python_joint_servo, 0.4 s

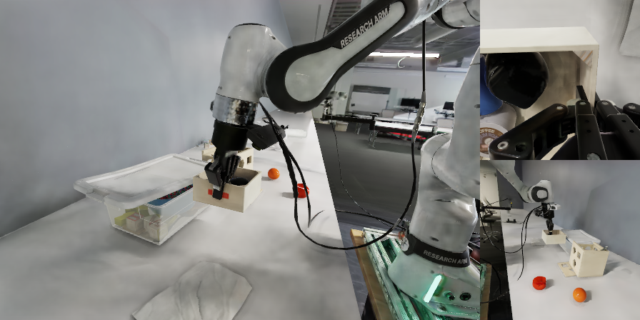R joints -5 -5 22 -133 -1 137 25, 511 145 130, 13 0 -99, 12 99 2, 5. Camera 347 609 362, 24 -93 -29, -96 -27 8
arm.servo_j([-0.090, -0.082, 0.377, -2.327, -0.015, 2.389, 0.441])
arm.gripper.move(0.005)

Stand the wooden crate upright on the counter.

arm.servo_j([-0.098, -0.060, 0.379, -2.462, -0.081, 2.564, 0.504])
arm.gripper.move(0.000)
